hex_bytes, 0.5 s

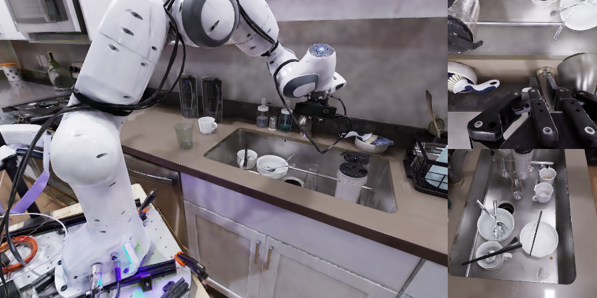R 384 329 861, 29 82 49, -87 1 50, 19. Camera 486, 0 47 88, 100 1 0

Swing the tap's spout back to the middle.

8017FE802800800800C88
